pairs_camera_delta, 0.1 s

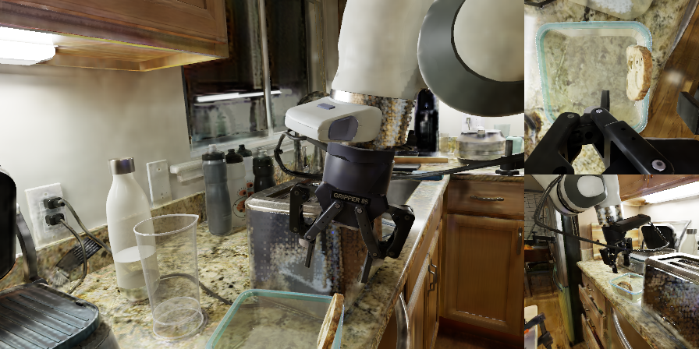R 94 118 424, -11 94 32, 94 20 -28, 66. Camera 348, -7 -98 -19

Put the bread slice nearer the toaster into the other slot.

position x=+0 y=+12 z=+6 rotation rx=+0.6 ry=-0.6 rz=-0.9 grip=+1
